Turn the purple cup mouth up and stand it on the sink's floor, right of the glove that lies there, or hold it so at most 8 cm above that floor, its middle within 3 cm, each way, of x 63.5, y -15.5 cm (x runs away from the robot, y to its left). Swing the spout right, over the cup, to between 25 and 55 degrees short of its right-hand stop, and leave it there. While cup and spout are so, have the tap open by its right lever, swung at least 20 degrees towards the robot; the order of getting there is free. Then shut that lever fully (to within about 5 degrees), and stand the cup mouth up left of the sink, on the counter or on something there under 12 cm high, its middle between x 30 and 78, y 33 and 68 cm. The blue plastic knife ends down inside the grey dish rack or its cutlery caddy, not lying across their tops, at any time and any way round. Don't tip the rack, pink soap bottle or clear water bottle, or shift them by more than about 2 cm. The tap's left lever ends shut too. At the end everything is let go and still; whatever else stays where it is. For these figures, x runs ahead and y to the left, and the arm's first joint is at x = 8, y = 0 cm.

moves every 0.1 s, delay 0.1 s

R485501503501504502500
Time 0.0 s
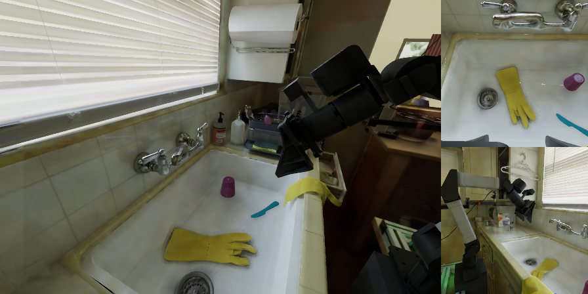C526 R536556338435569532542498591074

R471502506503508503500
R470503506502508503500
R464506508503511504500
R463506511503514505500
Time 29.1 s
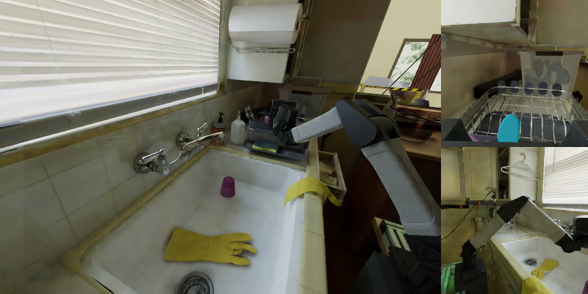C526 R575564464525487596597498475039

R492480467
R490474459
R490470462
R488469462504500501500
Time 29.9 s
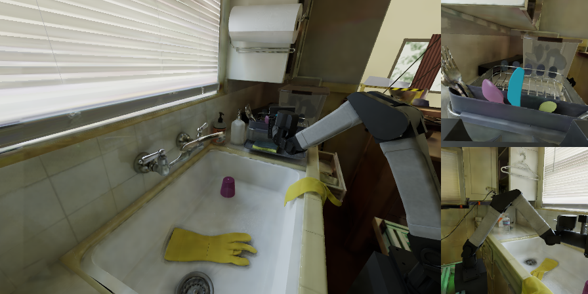C526 R569572442523499597597489477063

R487478475506500508522
R485487476505500509500
R483492477503500509500
R483495477502500509500
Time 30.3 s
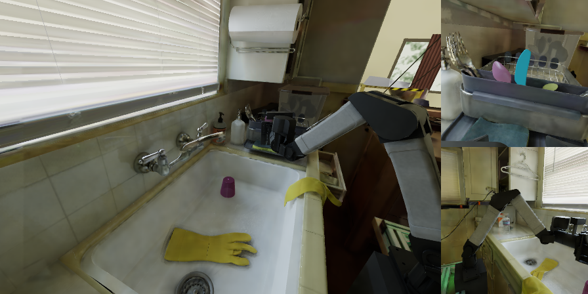C526 R565579434523505597597489478074

R486488483504500509500
R485491484503500509500
R484495484503500509500
R481501481501500509500
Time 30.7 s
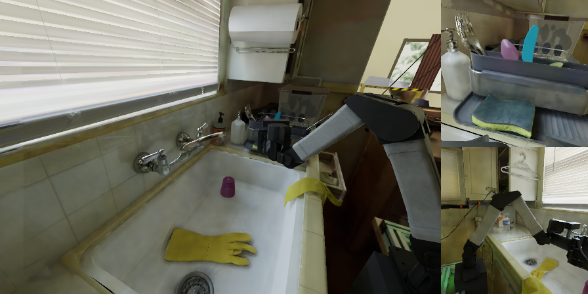C526 R561585428523510597597491478074

R483499485501499508500
R480503486501499507500
R479508488501500507500
R476516486500500507500
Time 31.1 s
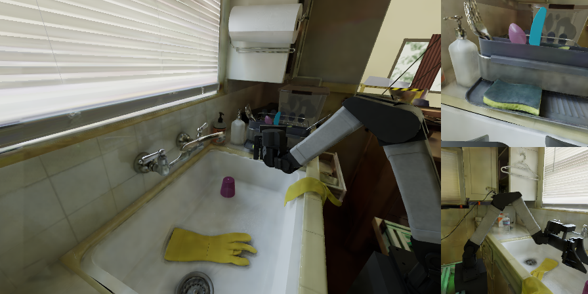C526 R556590423521514597598493480074

R478515488499500506500
R476515490499500506500
R474512493501501506500
R469513495502501507500
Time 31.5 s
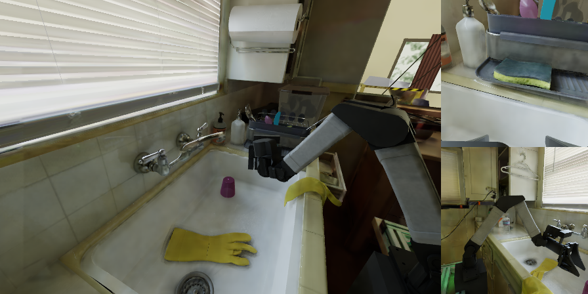C526 R551602417521521595598491481074

R470506497503500507500
R468505499503500508500
R466504501504501508500
R461506503504501508500
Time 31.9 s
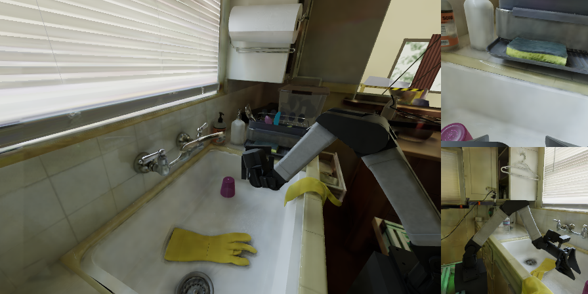C526 R543611414520524595598491481074

R466503501504500507500
R466505501503500507500
R465505503504501507500
R459508505504501507500
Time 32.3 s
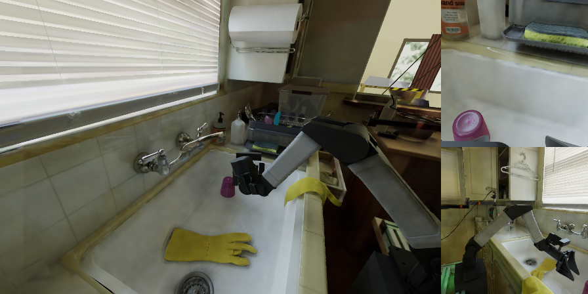C526 R535619413520526594598491482074

R465503503504501507500
R465505501504500506500
R467503503504501506500
R466502505505501507500
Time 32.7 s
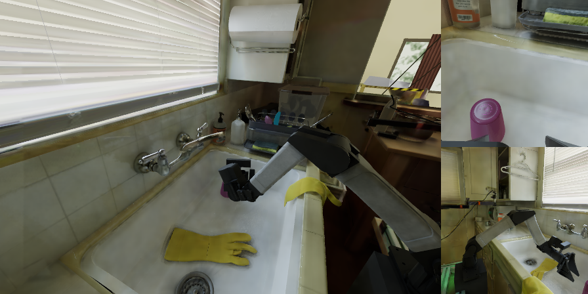C526 R526626412520527594598492482074

R469501504504501506500
R474497503504500506500
R476494504504500506500
R479491505504501506500
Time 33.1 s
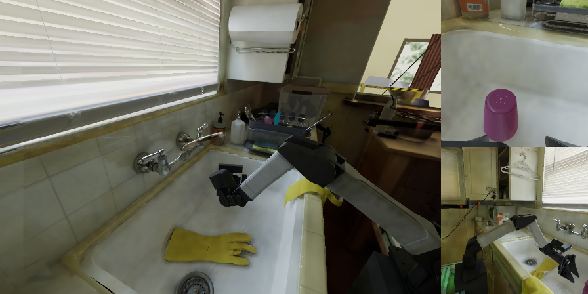C526 R520632411520527594598492482074

R479490505504501506500
R479489505504500506500
R480490504504500506500
R481491503504500506500
